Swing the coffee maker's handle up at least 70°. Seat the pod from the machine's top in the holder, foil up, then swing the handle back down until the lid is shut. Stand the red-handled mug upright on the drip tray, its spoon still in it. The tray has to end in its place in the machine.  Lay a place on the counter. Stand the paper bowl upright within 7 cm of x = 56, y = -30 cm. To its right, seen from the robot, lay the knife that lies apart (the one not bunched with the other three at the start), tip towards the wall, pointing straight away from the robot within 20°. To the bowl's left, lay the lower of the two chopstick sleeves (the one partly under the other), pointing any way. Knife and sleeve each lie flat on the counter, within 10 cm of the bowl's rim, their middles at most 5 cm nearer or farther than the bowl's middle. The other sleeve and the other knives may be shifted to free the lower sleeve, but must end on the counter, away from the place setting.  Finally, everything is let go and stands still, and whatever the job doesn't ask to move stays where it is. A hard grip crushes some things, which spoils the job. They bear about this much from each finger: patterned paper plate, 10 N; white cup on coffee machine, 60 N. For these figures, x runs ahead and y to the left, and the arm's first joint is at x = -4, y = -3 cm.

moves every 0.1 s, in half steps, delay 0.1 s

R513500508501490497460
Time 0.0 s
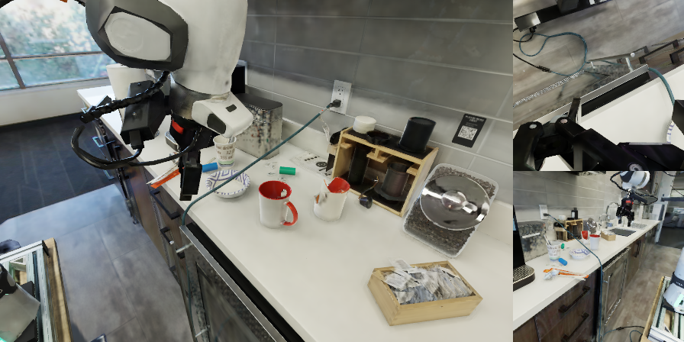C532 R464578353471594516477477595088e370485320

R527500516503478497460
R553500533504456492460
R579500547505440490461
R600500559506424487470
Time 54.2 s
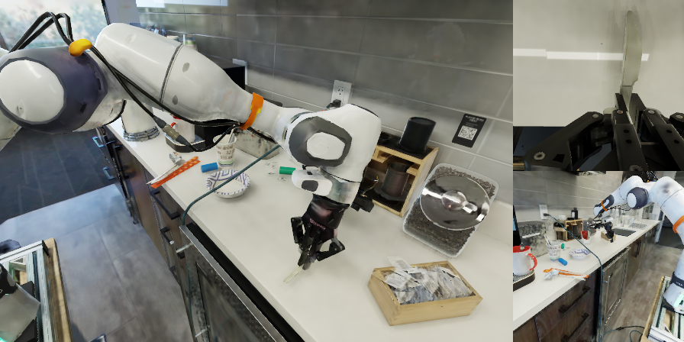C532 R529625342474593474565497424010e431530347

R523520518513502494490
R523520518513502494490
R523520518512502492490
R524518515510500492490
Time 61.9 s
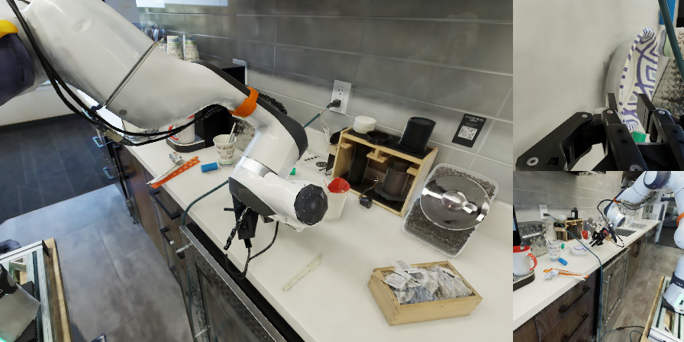C532 R502620400475555580487417554025e422512331

R491524543499508496500
R495524542499506496500
R499524534499506496500
R501526527499506496500
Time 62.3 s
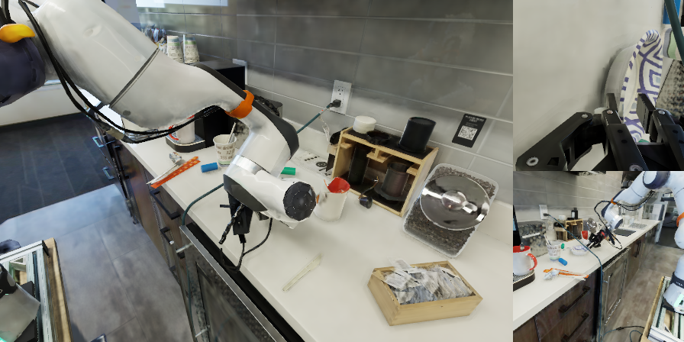C532 R500623406476556579487417555025e422512333

R503526522501506496500
R504524518501506496500
R506522513501506496500
R508520510501506496500
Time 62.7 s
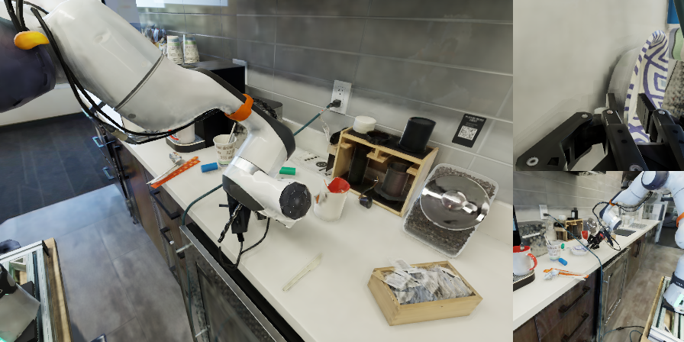C532 R499626409476556579488417555025e423513335

R508518506501504496500
R509516503500504494500
R511512503500504494500
R511510503502504493500
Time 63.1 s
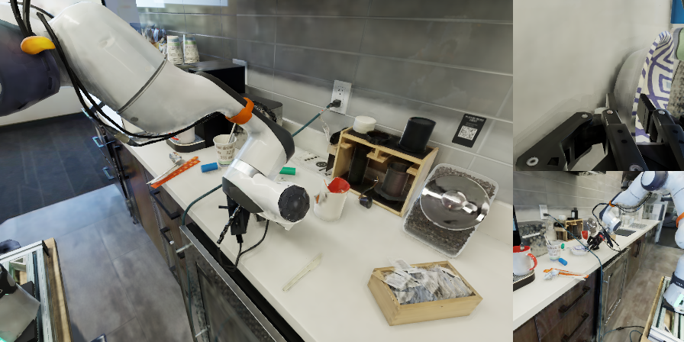C532 R498628409476556579489417555025e424514335

R512508504502504493487
R512508504502504493487
R511508503502504493490
R511506503502502493500
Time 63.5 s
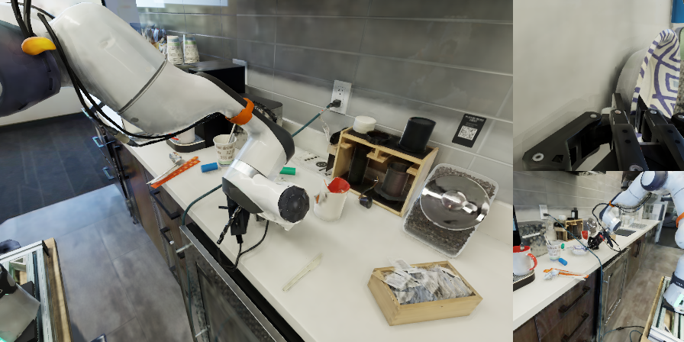C532 R499628409477556579489417555013e424514335

R508506504500502494500
R503506503
hold
hold
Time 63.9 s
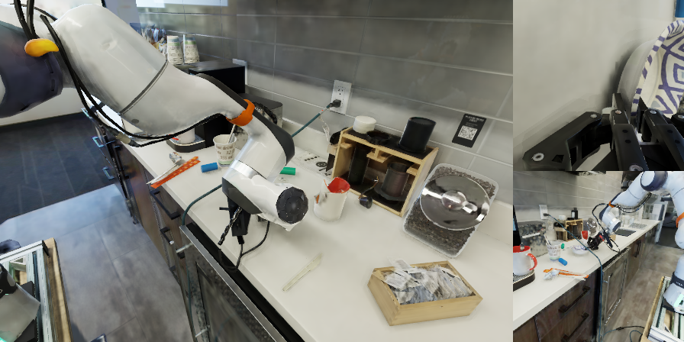C532 R500629410479556580488417555013e424515335

hold
R499498496
R499498496
R499488496
R499480498
R509474489497502499500
R516468480494504500500
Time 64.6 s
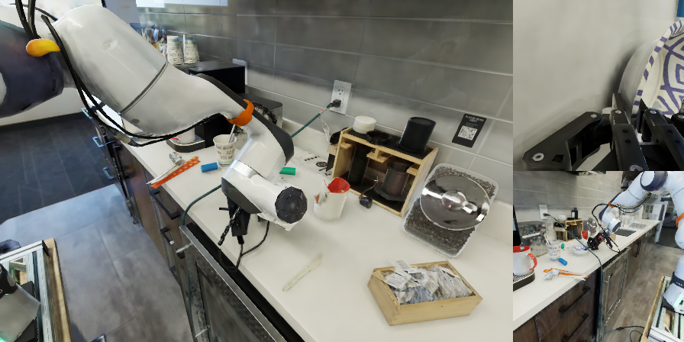C532 R500629410480557580487418555013e424514335

R529468461491508499500
R539470445489510499500
R547472425488514502500
R552474409486516503500
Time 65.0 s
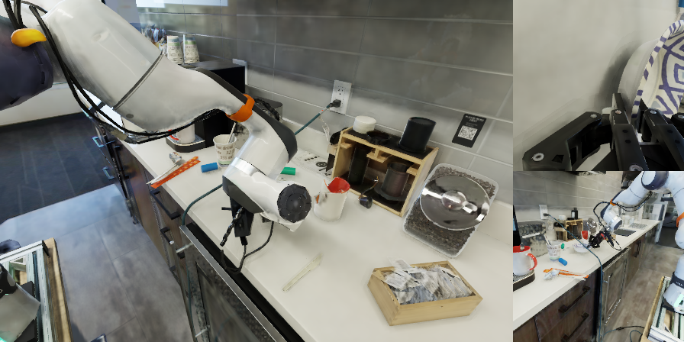C532 R505627404484559579487419558013e423513335

R547478415489514504500
R540480425491512503500
R523484454493508504500
R509486476496504506500
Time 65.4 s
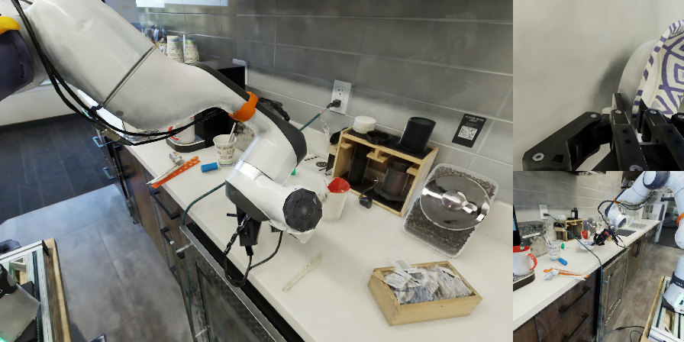C532 R512625392491562578491422562013e422512332

R501488491496500506500
R499488498496500506500
R499488498496500506500
R497488499496500506500
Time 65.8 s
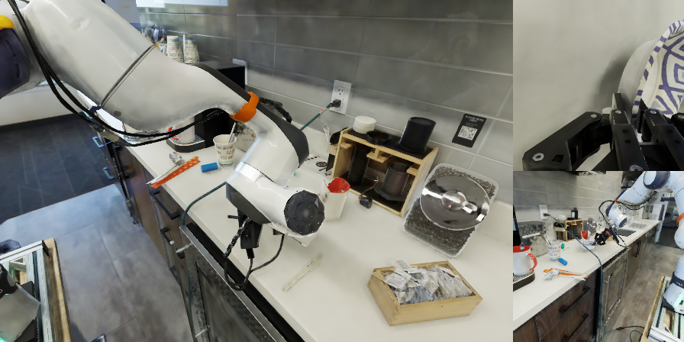C532 R513625391492563577492422562013e422512332

R497488499
R498490501
R496494501
hold
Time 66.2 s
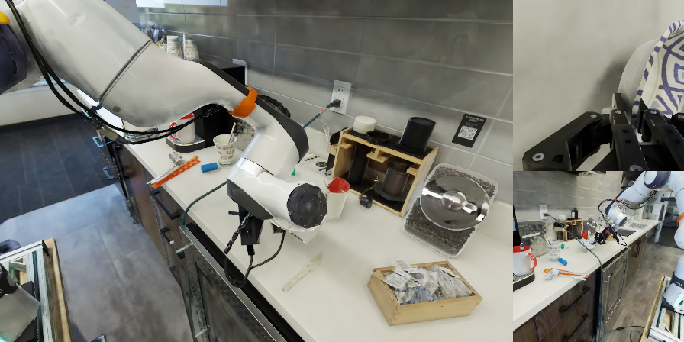C532 R513623390491564576493424564013e421511332

hold
hold
hold
hold
